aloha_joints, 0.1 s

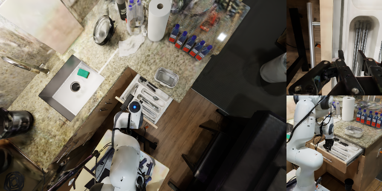R joints 7 17 13 -137 -6 152 120, 463 179 104, -2 1 -100, 100 -7 -2, 26. Camera 503 132 1082, 8 6 -99, 51 -86 -1
[0.130, 0.303, 0.222, -2.389, -0.113, 2.659, 2.103, 0.31]

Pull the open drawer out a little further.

[0.155, 0.253, 0.217, -2.462, -0.127, 2.698, 2.148, 0.31]
